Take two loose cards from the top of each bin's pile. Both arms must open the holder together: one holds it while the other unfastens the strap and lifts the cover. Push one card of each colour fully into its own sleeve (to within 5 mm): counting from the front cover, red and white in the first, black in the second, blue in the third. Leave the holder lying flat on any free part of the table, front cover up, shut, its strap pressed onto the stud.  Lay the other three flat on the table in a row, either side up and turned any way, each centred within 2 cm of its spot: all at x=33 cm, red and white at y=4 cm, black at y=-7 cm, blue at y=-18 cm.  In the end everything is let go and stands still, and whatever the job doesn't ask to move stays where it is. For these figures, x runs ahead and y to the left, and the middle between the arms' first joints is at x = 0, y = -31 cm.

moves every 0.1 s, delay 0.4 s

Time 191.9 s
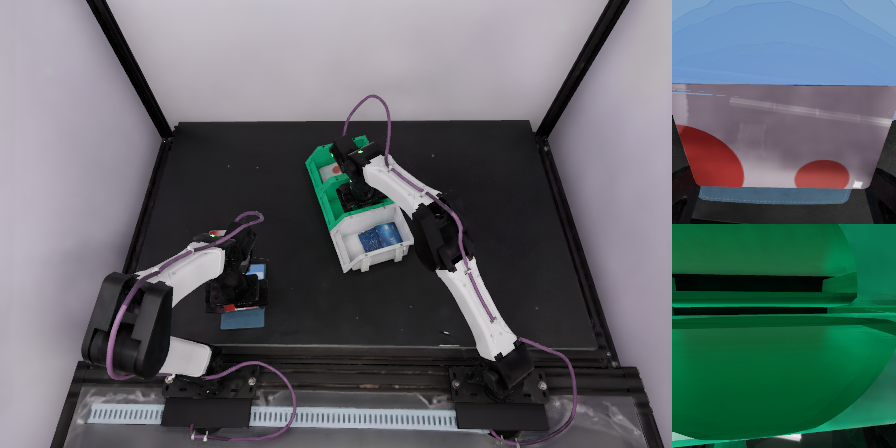C559 R510738411508597525594485530071 L438739337500600493599501514085

L499497519503502500500
L499496520503501500500
L500495519504500500500
L500494517505500500500
L501492514506500500500
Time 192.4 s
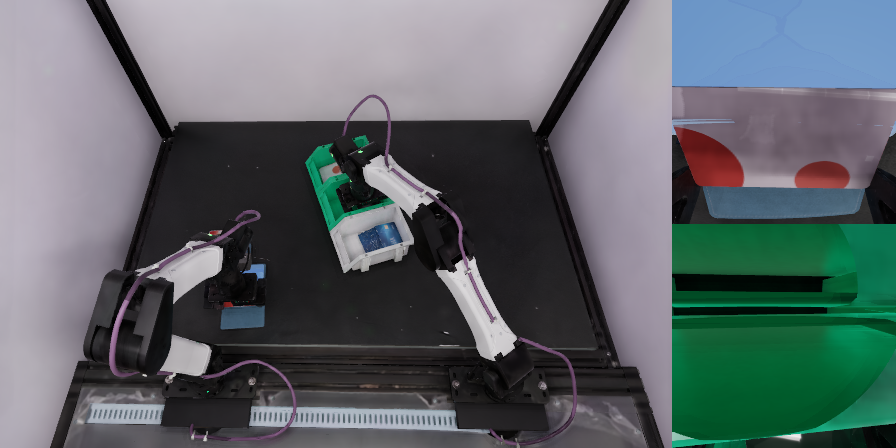C559 R510738411508597525594485530071 L437740339500600494600500506085

L501490512506500500500
L501490509506499500500
L501491506505499500500
L501491506505499500500
L501493505505499500500
L501494505504499500500
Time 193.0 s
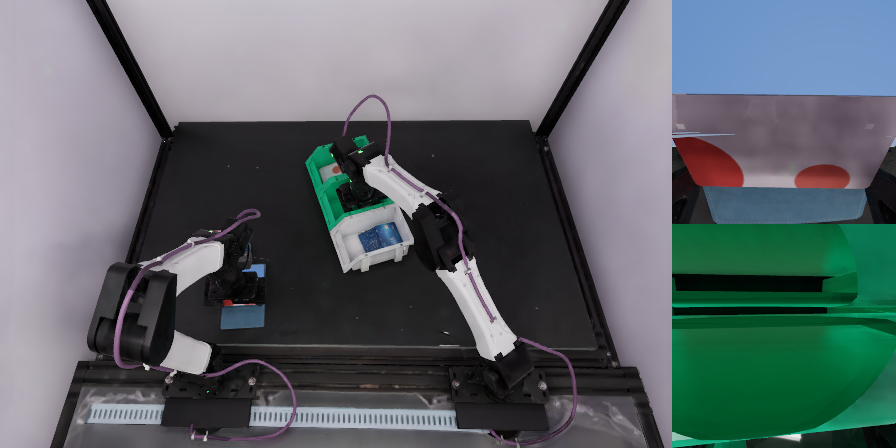C559 R510738411508597525594485530071 L436740340500600493600501505085

L501494504504499500500
L501494504503500500500
L501495504503500500500
L501495504
L500497503
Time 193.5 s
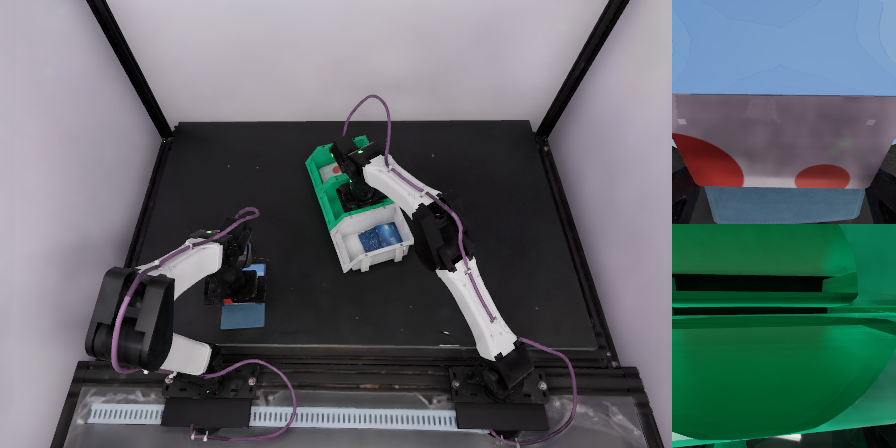C559 R510738411508597525594485530071 L437739341500600495600500505085

L500498502
L500498502
L500498502
L500499502
L500499502
